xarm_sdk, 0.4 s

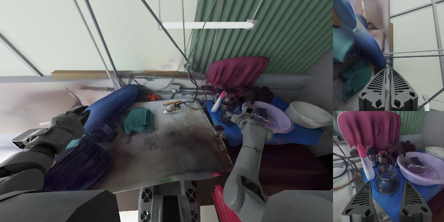R 549 -546 157, 71 -41 -57, -50 -87 0, 118. L 364 412 426, 92 24 -31, 31 0 95, 17. Base. Head 0 47. Camera 58 25 754, 67 0 -74, 0 -100 0
right.set_servo_cartesian([548.8, -545.7, 157.0, -179.9, -54.9, -29.8])
right.set_gripper_position(839)
left.set_servo_cartesian([363.9, 412.3, 426.1, 107.8, -4.5, 103.5])
left.set_gripper_position(119)
base.move(0.0, 0.0, 0.0)
head.move(0.0, 47.4)

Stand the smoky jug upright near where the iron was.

right.set_servo_cartesian([562.3, -556.5, 137.5, -181.7, -57.6, -28.6])
right.set_gripper_position(850)
left.set_servo_cartesian([364.2, 412.3, 425.9, 107.7, -4.5, 103.5])
left.set_gripper_position(125)
